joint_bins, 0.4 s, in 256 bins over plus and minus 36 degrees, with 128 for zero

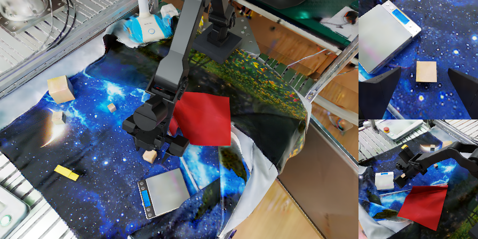R joints 11 128 79 -9 0 0, 504 101 23, 51 10 -85, 19 -98 0, 80. Camera 654 298 653, -40 -28 -87, -61 79 3

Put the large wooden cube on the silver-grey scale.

128 113 126 116 128 128 255
